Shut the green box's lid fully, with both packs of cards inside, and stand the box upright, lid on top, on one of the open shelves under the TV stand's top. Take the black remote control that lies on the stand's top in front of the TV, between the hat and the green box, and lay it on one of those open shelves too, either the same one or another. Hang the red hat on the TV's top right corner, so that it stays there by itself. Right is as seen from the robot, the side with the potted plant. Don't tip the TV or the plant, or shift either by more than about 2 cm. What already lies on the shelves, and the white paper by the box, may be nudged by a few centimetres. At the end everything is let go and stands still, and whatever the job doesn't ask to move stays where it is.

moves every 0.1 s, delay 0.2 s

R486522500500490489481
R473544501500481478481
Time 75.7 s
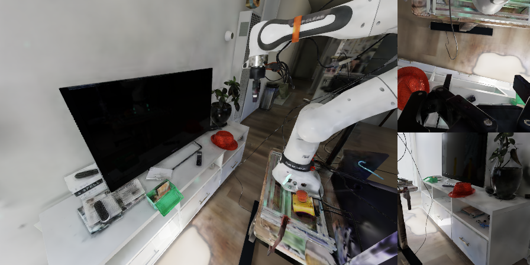C532 R578558429509597478456484412087e651483359

R460564502503472469483
R451575506504466465493
R448579508506463466500
R447577510508462468500
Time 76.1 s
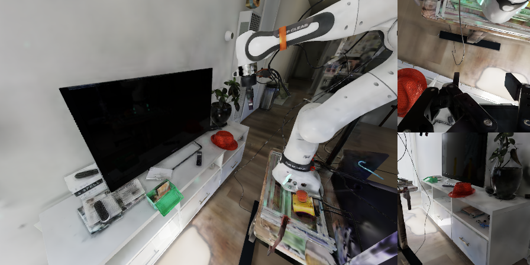C532 R570572427534593485474494404068e638479367

R445573510509461472500
R443571510510461475500
R442570508510462478500
R441571506510462480500
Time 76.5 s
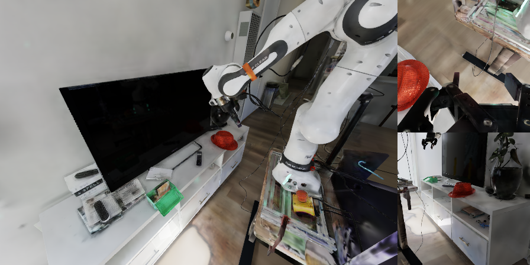C532 R557595428561578514516505401068e608476380

R441573504510463483500
R441575502510463485500
R441576500509463487500
R441576499509463488500
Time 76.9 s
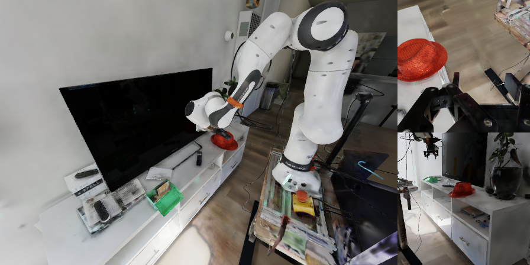C532 R542616428562563547556507417068e581485385

R440577498509463490500
R440577497509463491500
R440577495509464493500
R440578495509464495500
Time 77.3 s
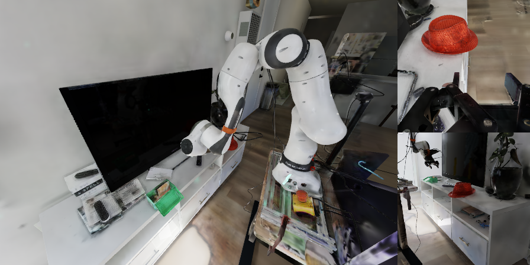C532 R527638427544551574585503447068e560501384

R440578496508464496500
R440578496508464496500
R455555499506475498500
R470533500504486500500
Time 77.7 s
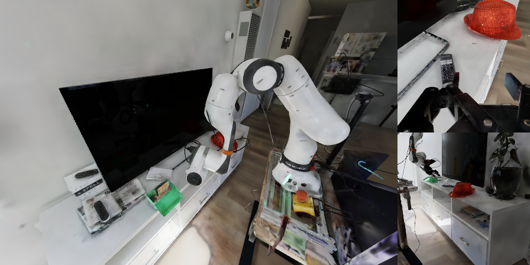C532 R511660424515543589599499484068e546519379

R481514502502494502500
R485502503501498503500
R488497504501499503500
R492498502
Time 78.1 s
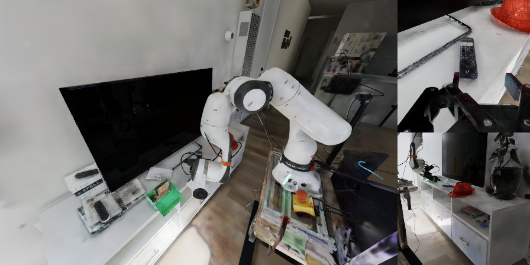C532 R506669424505540591600498495068e541529375

R497500500
R500501499
R502502499
R502502499
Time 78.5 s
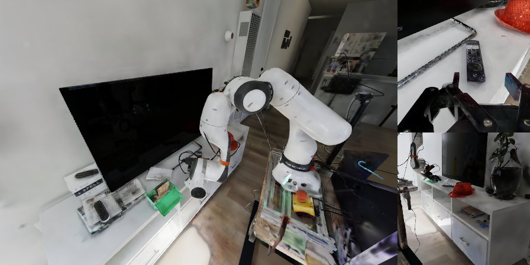C532 R504668424504540592600500495068e541530375

R503502500
R503501500
R502501500
hold
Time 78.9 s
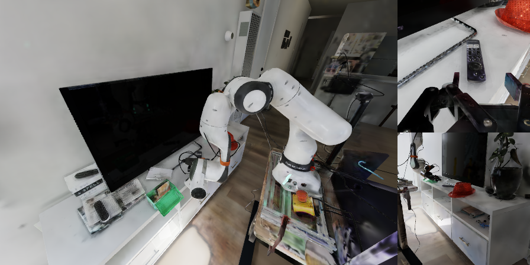C532 R504668424504540592600500496068e541530375

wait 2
R501510510
R500520521
R500528529
R499533533
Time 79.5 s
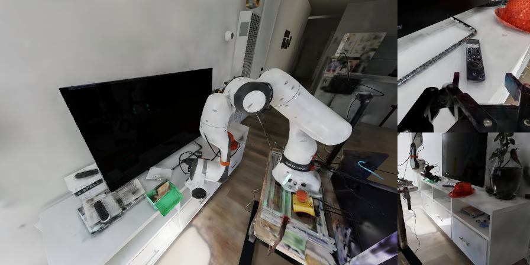C532 R504670426503540592600500496068e541531375

R498531530
R497527527
R496520522
R495515519
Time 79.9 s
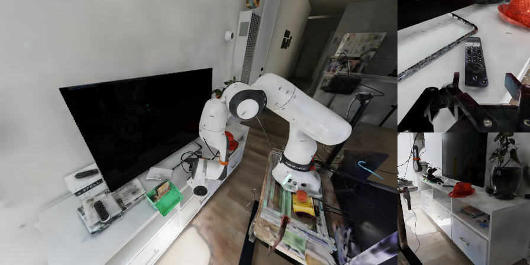C532 R505677434503539592600500497068e539536377

R495510513
R496507507
R496505504
R496504502
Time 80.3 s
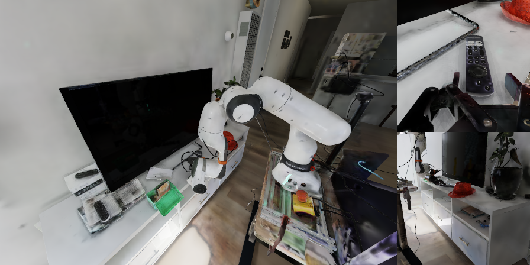C532 R505680439503539592600500496068e539540379

R497504502499501500460
R497504502499501500460
R498504502499501500460
R499503501499501499460
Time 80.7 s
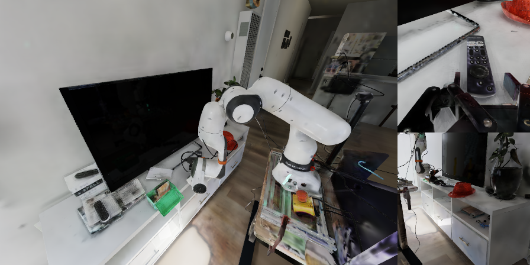C532 R505680439503539592600500496060e539540380

R500502500499501499460
R500502498499500499462
R501502498499500499462
R501502498499500499462
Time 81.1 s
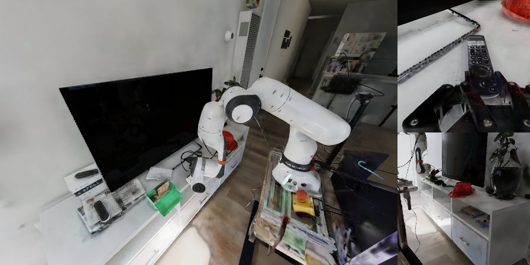C532 R504681440504539592600501495039e538541381

R501502498
R501502498
R501502498
R501502498
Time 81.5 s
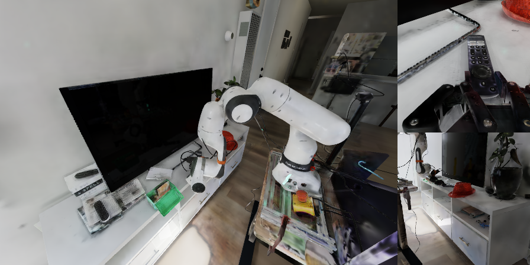C532 R504681440504539592600500495039e539541381

R501502498
R501502498
R501502498
R501502498
R501502498
R501502498
R501502498
R501502498
R501502498
R501502498
R501502498
R501502498
R501502498
R507489490501501499490
R513477482502502499490
R531468465507505498490
R548459452512508497490
R558458446514509497490
R560461444515508498490
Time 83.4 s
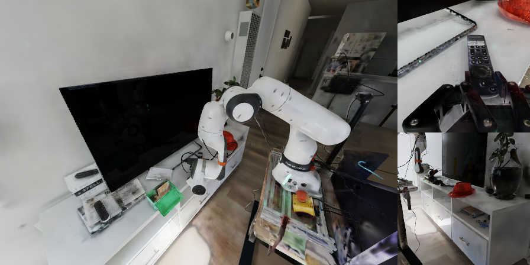C532 R509679433508537592600498492039e539540378

R557473449513507500490
R554484456510507501490
R548502464506506502490
R543517470503506503490
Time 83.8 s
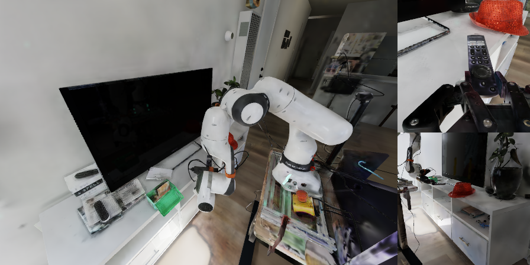C532 R524675415515529595599496485039e539540369

R535533477500503504490
R527545482497501504490
R513554489496497505490
R500558495495493505490
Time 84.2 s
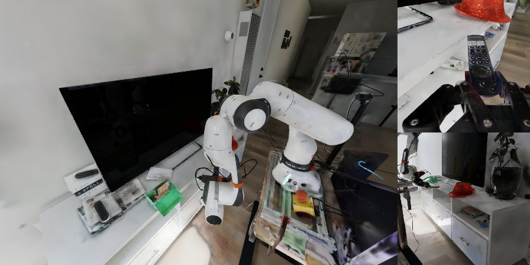C532 R535685406518533593598497482039e538546365

R486556503497487505490
R477554510498483504490
R466548519501478504490
R458544523502474503490
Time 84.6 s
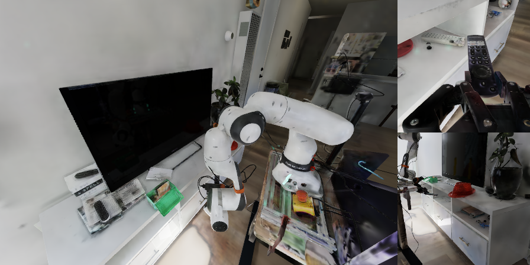C532 R534703403509542590600498492039e538558364

R450540527503470503490
R446537529504468503490
R459523522504477503490
R474511513504486503490
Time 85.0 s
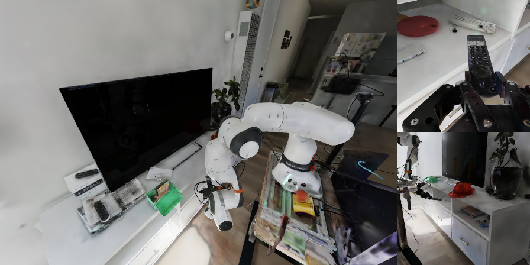C532 R522717410484544589598498519039e539569362

R484501505503493503490
R487495501503495503490
R488492501503496503490
R490491503503497503490
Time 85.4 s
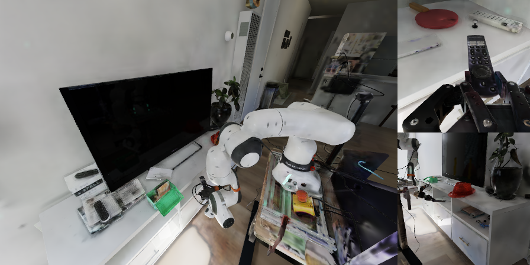C532 R518722412476543587596498528039e540575361

R493492504502498503490
R497494503
R501497502
R503498502
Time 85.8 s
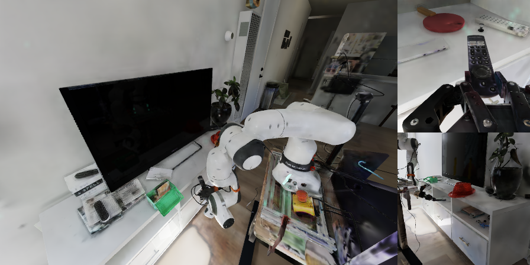C532 R515721413472540587595500531039e541575359

R504499501
R504499501
R504499501
R503499500
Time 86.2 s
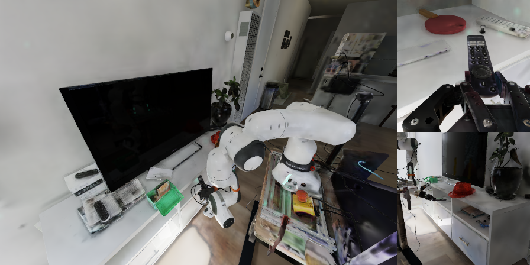C532 R515720413471540587595501532039e541575358

R502499500
R502499500
hold
hold
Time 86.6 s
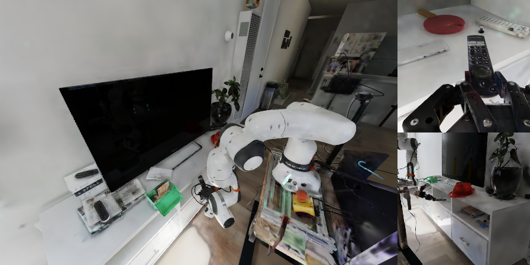C532 R515721413471540587595500531039e541575358

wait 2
R506504516
R513509533
R518515548
R521520556
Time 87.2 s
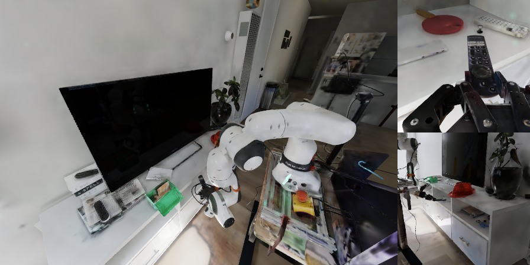C532 R516720415472540587595500530039e541576359

R518523556
R515524553
R503523545e503522536
R493521538e504520537
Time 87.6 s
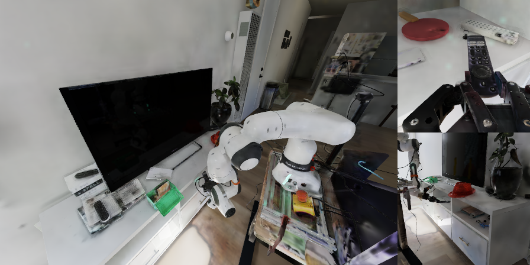C532 R524723433474539588596499529039e541579364

R487520531
R484518529
R485517523
R486517519500497499490
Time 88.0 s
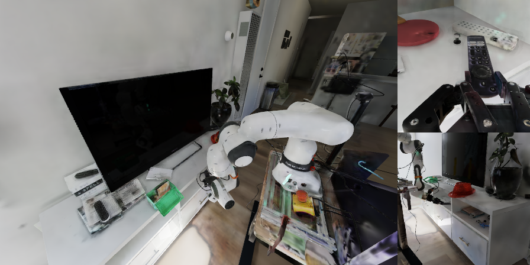C532 R524726442474539588596500528039e541582371

R490516511500497498490e505513521
R492514506500497498490e505511518
R494513503499497499490
R495511502500497499490
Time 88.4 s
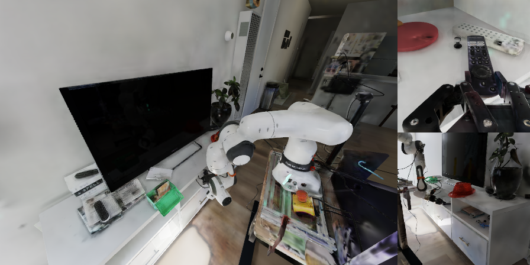C532 R522727448474539588596501528039e542584375

R495510500500497499516
R495510499500497499516
R496508500500498499516
R498506502501499500510
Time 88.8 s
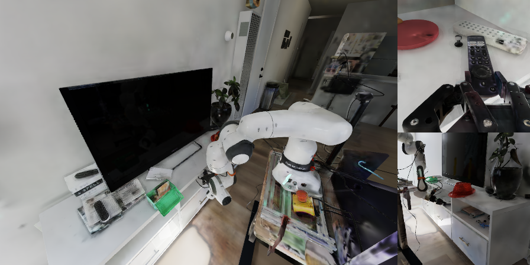C532 R521728448473540588596500529042e542585377

R499503502
hold
hold
R500499498
